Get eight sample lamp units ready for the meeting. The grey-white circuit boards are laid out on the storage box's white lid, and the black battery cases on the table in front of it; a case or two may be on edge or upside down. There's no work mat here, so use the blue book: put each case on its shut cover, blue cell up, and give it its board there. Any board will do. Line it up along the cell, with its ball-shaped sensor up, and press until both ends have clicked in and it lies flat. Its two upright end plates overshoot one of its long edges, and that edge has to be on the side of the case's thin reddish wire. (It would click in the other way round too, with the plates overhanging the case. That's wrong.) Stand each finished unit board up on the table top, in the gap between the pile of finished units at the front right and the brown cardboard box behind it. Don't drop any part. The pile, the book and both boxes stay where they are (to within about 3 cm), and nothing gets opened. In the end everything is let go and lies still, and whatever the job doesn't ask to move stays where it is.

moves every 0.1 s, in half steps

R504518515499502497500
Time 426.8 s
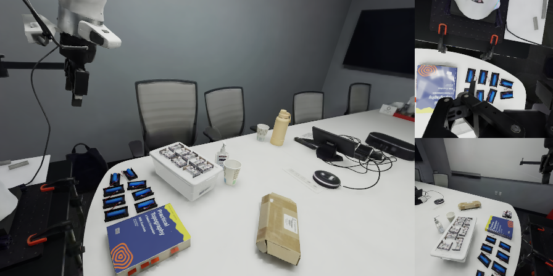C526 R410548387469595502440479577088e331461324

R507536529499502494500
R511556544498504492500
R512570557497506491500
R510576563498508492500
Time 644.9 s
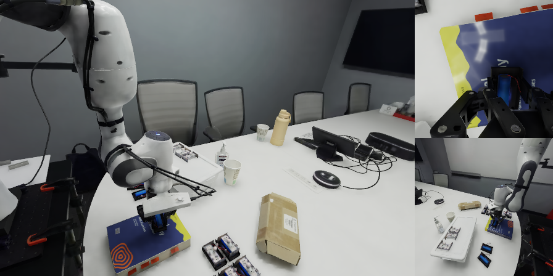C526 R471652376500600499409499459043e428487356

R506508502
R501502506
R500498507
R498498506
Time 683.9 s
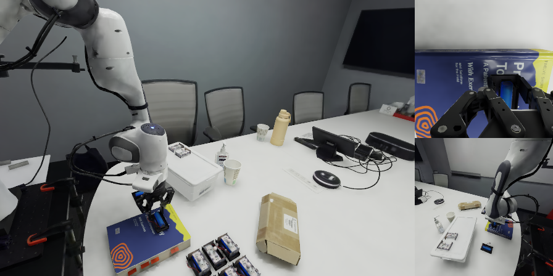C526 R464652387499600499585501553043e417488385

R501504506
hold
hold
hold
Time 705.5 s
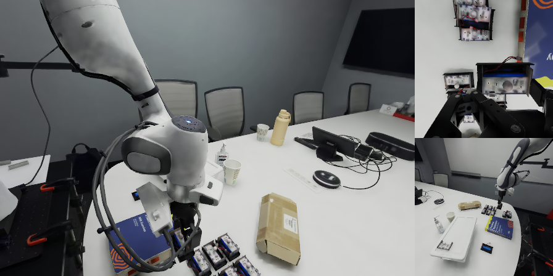C526 R494627343500600499448501586070e418476352

R561512425502492501490
R561516425502492501490
R559530429500492500490
R557542430501492498490
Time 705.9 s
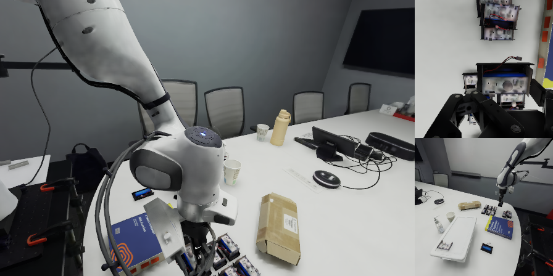C526 R502629331500600499448501585070e423480347

R551562440502492501490
R546578451502492501490
R537592467503492499490
R531600483504494501490
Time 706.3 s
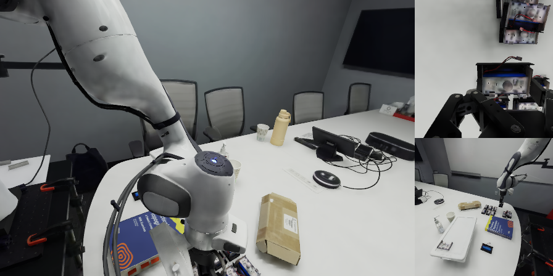C526 R506638322498600498447501585070e429489344

R529600496504494498490
R530592502505494496490
R530578506505494493490
R527564506505494493490
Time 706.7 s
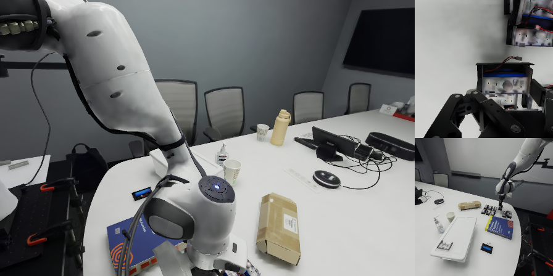C526 R507650321497600497446501584070e434498342

R525552505505496493490
R523542506506496495490
R520534506506496495490
R519530508506496495490
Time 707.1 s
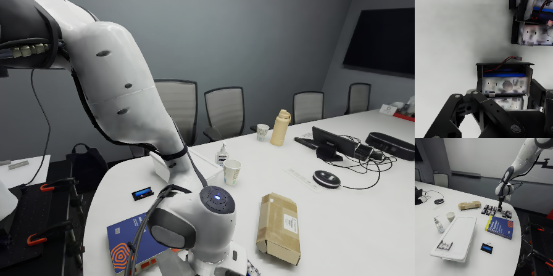C526 R508656321497600497446501584070e436503342

R517522507506496495490
R513522509506496495490
R509520508506496495490
R503522509506496495490
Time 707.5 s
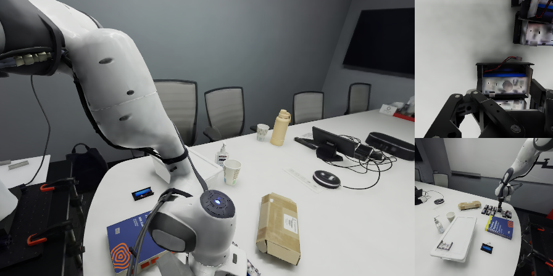C526 R508658321497600497446501584070e437505341

R506518509506498495490
R506514509505498493490
R509508508505498493490
R510506510505498496490
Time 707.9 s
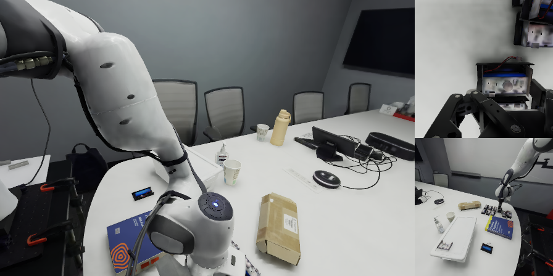C526 R508660321498600497446501584070e437506341

R508506510505498496490
R508504510505498496490
R508506510505498496490
R507504505
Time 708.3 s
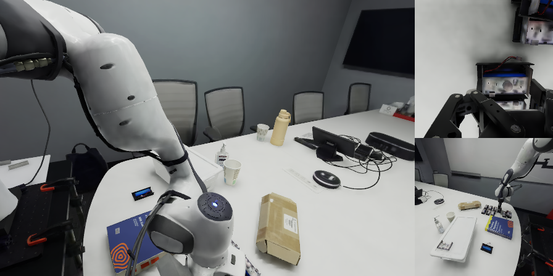C526 R508660322499600499446501584070e437506341

R504504501
hold
hold
hold
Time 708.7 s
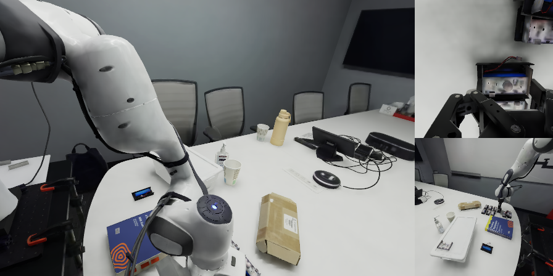C526 R509661322500600500445500584070e438507340

hold
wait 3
R497498501500500500514
R497498501500500500511
R497498501500500500511
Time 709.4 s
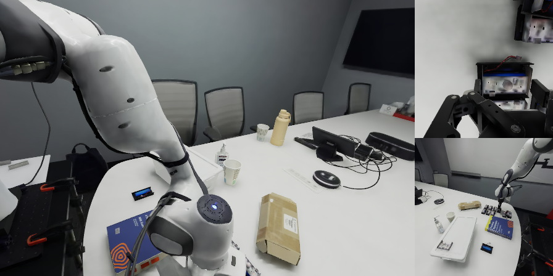C526 R509660322500600500445500584079e438507340

R497498501500500500505
R496474502
R495450504
R486428520
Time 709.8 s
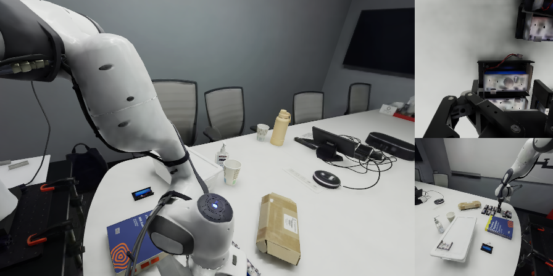C526 R510659322501600500445501584081e437506341

R471412536
R450418558
R435430574
R425450584
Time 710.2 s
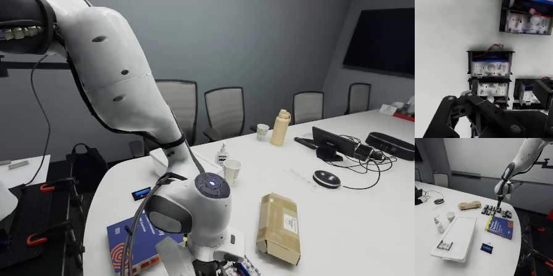C526 R508650330501600500443500582081e434498344

R423464588
R424474586498504503485
R426480583498504503485
R429480582497504501488
